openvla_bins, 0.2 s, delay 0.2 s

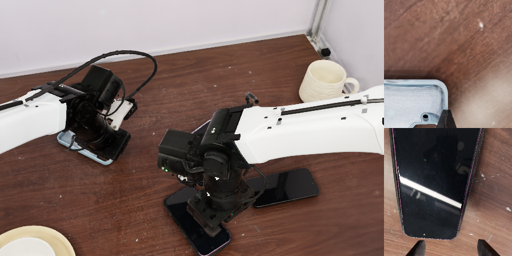R 52 173 708, 2 65 76, 76 -51 42, 56. L -170 51 850, 17 38 91, 88 36 -31, 1. Camera 705, 0 -64 -76

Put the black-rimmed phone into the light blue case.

153 113 142 127 97 87 227 141 148 105 130 138 139 0
